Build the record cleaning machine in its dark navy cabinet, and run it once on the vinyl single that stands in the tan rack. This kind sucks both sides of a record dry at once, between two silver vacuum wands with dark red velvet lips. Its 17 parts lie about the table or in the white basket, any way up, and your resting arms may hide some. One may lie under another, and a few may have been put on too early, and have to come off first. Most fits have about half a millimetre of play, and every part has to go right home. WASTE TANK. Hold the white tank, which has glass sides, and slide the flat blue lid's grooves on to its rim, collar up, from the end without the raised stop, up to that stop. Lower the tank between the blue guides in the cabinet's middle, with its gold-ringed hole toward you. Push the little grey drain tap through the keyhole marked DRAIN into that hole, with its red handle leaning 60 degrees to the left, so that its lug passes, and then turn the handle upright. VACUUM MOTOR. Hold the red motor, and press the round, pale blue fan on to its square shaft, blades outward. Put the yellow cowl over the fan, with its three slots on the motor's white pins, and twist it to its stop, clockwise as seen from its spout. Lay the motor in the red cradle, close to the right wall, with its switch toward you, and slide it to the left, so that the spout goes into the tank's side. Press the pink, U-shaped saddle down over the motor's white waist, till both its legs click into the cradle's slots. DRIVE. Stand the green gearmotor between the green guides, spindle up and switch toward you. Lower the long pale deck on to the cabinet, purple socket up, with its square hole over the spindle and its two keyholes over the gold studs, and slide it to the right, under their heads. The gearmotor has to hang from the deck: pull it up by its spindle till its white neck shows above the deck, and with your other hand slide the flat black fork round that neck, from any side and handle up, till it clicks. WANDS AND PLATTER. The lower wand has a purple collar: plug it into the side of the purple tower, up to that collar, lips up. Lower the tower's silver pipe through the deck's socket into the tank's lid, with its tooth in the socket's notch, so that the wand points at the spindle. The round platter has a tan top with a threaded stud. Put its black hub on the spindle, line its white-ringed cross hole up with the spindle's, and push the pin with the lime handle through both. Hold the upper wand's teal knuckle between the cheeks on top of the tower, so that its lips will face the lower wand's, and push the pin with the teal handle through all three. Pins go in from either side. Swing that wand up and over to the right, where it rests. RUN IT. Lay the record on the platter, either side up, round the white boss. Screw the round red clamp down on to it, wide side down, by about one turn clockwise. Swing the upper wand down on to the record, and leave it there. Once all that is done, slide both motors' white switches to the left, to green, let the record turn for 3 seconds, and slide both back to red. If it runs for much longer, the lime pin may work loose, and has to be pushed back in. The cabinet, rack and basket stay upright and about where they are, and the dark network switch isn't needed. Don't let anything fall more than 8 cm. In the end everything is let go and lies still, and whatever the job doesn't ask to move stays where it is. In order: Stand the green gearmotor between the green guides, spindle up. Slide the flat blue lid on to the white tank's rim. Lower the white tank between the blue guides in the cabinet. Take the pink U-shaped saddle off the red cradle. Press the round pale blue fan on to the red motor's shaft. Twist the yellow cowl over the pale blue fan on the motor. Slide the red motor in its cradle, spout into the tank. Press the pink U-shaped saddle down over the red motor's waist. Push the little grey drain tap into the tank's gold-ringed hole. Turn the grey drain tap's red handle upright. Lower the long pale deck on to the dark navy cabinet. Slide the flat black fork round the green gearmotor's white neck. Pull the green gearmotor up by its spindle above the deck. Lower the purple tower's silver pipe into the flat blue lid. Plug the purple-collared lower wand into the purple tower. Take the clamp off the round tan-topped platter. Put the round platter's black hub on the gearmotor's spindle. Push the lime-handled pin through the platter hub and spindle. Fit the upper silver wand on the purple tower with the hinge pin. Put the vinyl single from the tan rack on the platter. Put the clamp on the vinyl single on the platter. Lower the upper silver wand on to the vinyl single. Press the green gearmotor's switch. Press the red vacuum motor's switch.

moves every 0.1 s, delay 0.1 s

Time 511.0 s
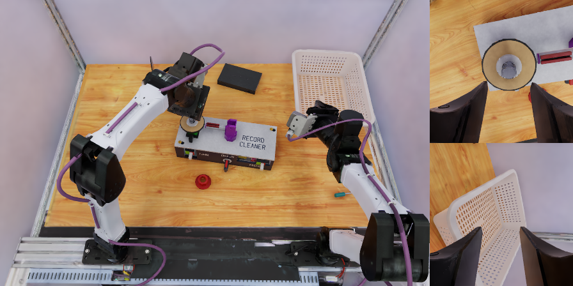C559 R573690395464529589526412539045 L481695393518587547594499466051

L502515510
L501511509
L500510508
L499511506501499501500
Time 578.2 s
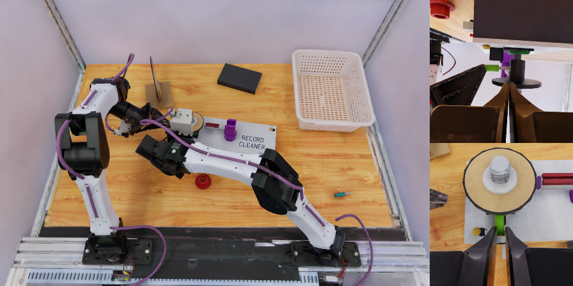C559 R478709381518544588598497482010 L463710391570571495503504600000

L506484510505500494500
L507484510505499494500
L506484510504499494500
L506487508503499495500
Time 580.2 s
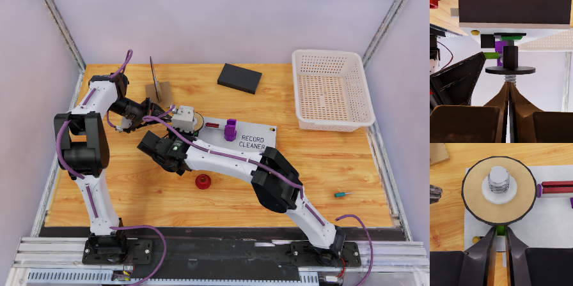C559 R478709384518543588598498480010 L464705393574568499502499600000

R500499506
R500500506
R500500505
R500499505
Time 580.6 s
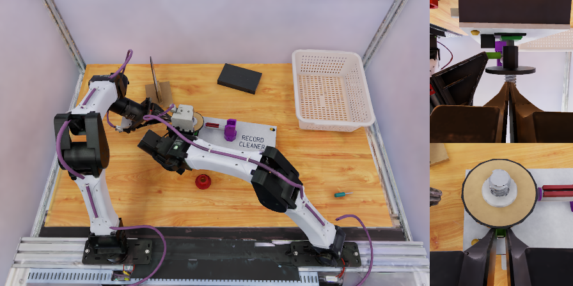C559 R478709385518543589598497481010 L464705393574568499502499600000

R500499505
R499499505
R499499505
R499499504
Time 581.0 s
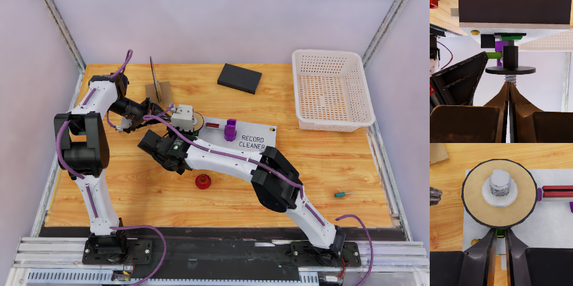C559 R478709385518543589598496482010 L464705393574568499502499600000

R499499504
R499499504
R499500504500501506491
R499501504501502509491
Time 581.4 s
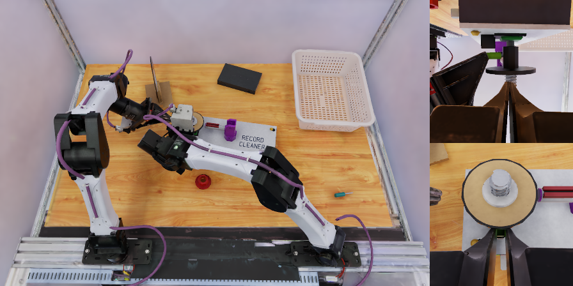C559 R479709385518543589598495482010 L464705393574568499502499600000

R499500504501501512491
R498499503500501514491
R498499502499500512491
R497498502497499510491
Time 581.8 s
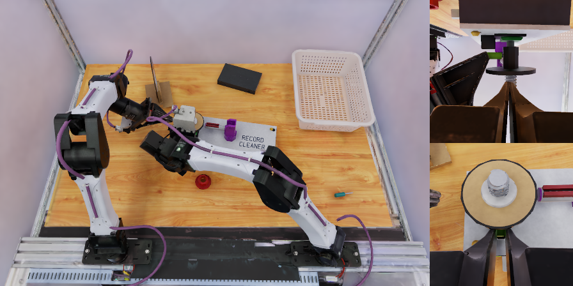C559 R479709385517541590598501482010 L464706393573568499502499600000

R497498502497498505491
R497497501497498501491
R497497500497498496491
R497497500496498492491
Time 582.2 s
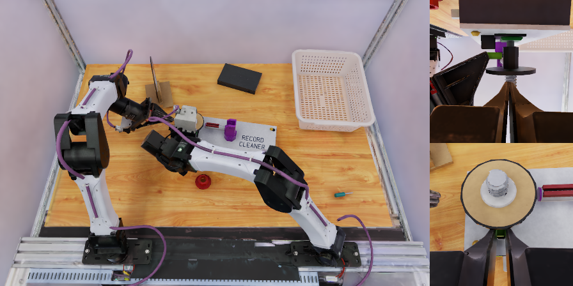C559 R479709385516542590598502482010 L464706393573568499502499600000

R497497500496498488491
R498498500497499486491
R498499499499500490491
R498499499500501494491
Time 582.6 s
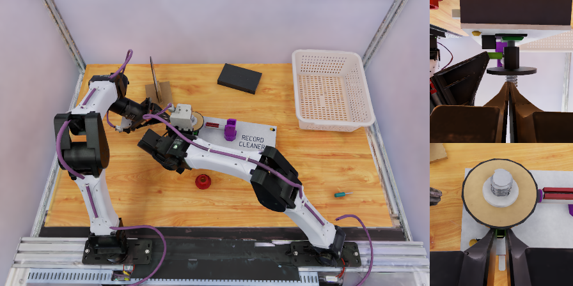C559 R479709386519543588598491483010 L464706393573568499502499600000

R498499499501501499491
R498500500501502503491
R498500500501502507491
R498500501501502510491
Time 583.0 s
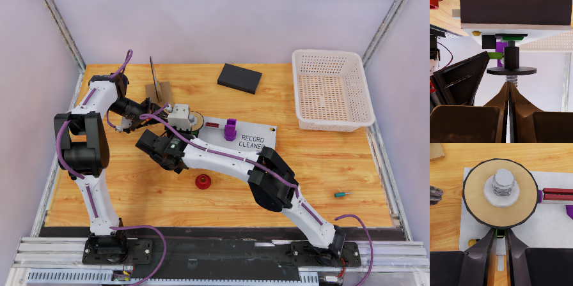C559 R478709386520542588598489483010 L464706393573568499502499600000

R499499500501501510491
R499498500500500509491
R499498500499500507491
R498498500498500505491
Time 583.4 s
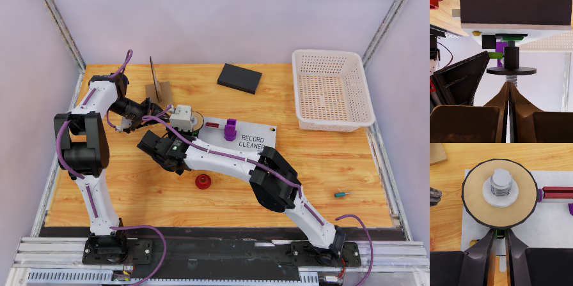C559 R479710386519541589598493482010 L464706393573568499502499600000

R499498500498500505491
R499498500498500505491
R500500500500500500491
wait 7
R501499500
R501498500
R502498501
R502497503
R503498504
R503498505
R503498504
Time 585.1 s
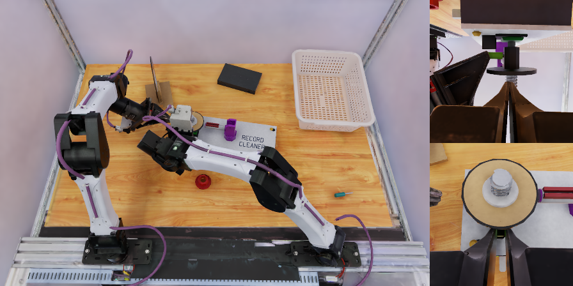C559 R479710386519541589598493482010 L464706393573568499502500600000

R503498504
R503498504
R503498504
R503498504
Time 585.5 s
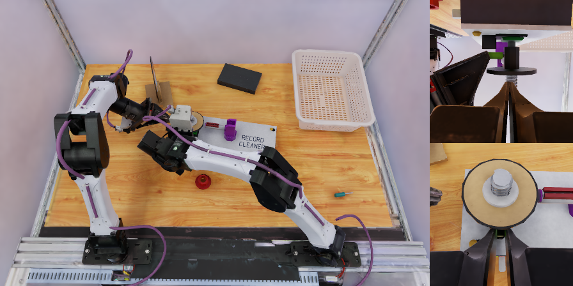C559 R479710386519541589598493483010 L464706393573568499502500600000

R503497504
R503498504
R503498504
R501499502
R500500499500500500491
R500500499500500501514
R500499499500500501512
R500499499500500501511
R504500498
R505500494
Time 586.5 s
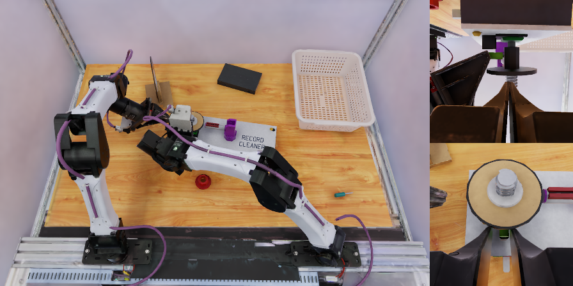C559 R477710386518541590598495483021 L464706393573568499502500600000

R505500491
R505499491
R504497488
R503496485
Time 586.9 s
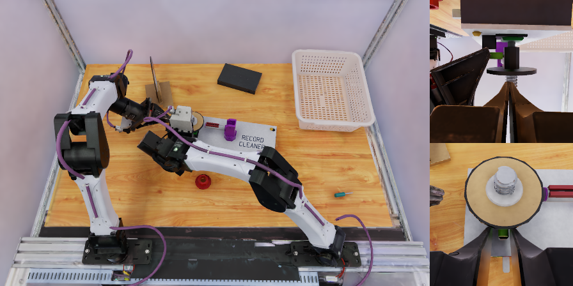C559 R478711386518541590598496483021 L464706393573568499502500600000

R503495484499501497500
R505496485499501496493
R504495485499500495493
R503495486499499495481
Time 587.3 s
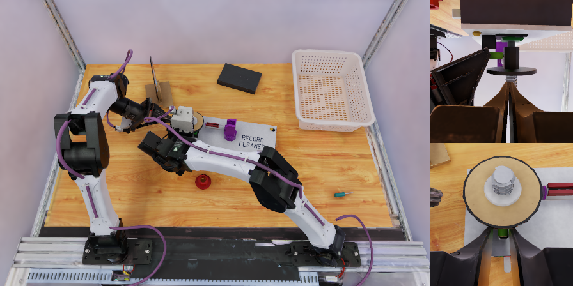C559 R478711386518541589598498481020 L464706393573568499502500600000

R501495486499499496485
R501495487498498496491
R502495489498499496491
R502495489498499495491
R502495489499499496491
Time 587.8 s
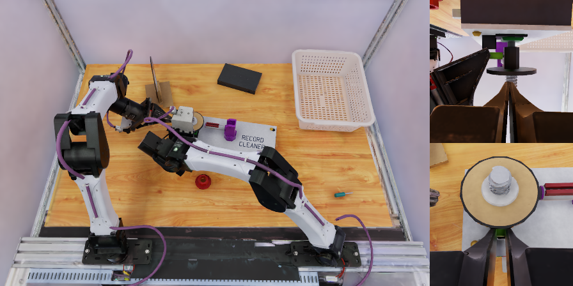C559 R478711386519541589598497480010 L464706393573568499502500600000

R502495489499498496491
R501495490499498496491
R502496491499499496491
R501496491499499496491
R502495491499499496491
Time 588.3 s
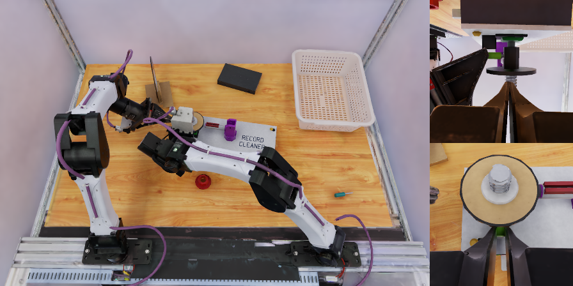C559 R478711385519541589598496480010 L464706393573568499502500600000

R502495494
R502495498
R502495501
R502496503
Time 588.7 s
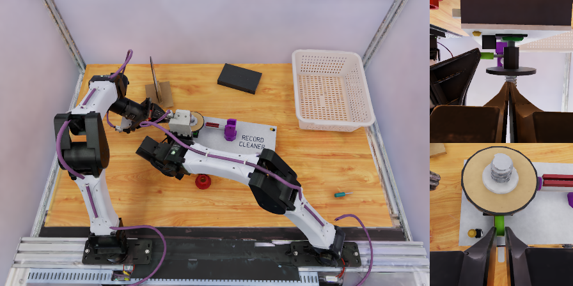C559 R478711382519541589598492482010 L464706393573568499502500600000

R501496503
R501496503
R501496503
R501497503
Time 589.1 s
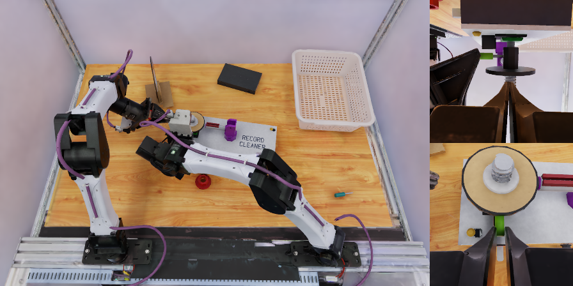C559 R479711382519542589598491483010 L464706393573568499502500600000

R500497503
R500497502
R500497502
R499497502
R499497501
R499497501
R499497501
R499497501
R499497501
R499497501
R499498501
R500498503
R500498503
R500498502
R500498502
R501498509
R501498510
R501498511
R501498511
R501499510
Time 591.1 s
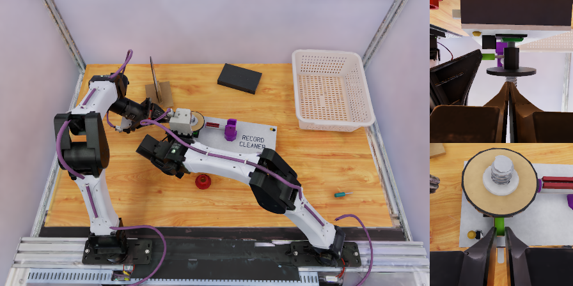C559 R479710383519542589598492482010 L464706393573568499502500600000

R501499510
R501499509
R501499509
R501499509
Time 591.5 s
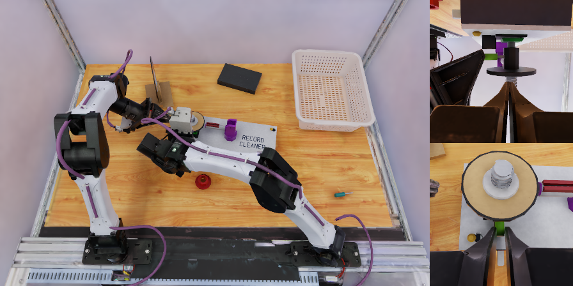C559 R479710384519542589598492482010 L464706393573568499502500600000

R501499509
R501499509
R501499509
R501499509
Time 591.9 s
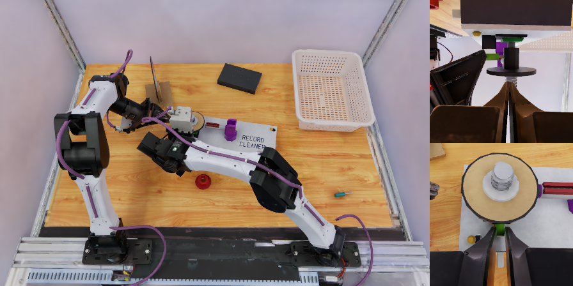C559 R479710384519542589598492483010 L464706393573568499502500600000

R501499509
R501499509
R501500509
R501500509
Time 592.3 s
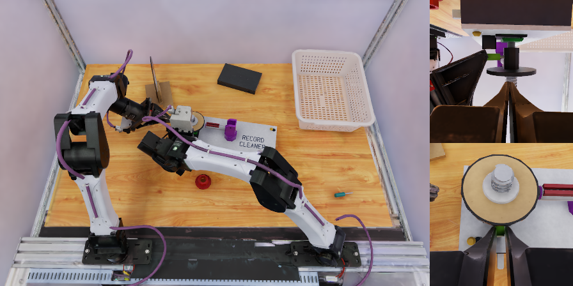C559 R479710385519542589598492483010 L464706393573568499502500600000

R500500509
R500500509
R500500509
R500500500500500500491
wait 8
R501500502
R501500502
R501500502
R500500502
R502500508
R502500510
R502500510
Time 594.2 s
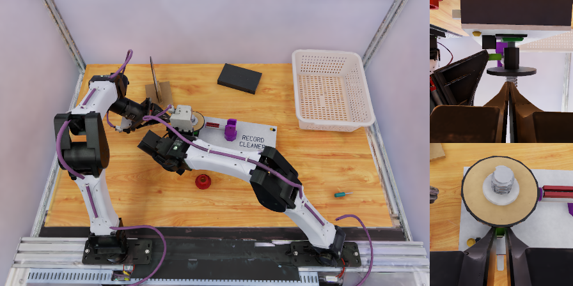C559 R479710385519542589598492483010 L464706393573568499502500600000

R501500509
R501500509
R501500509
R501500509
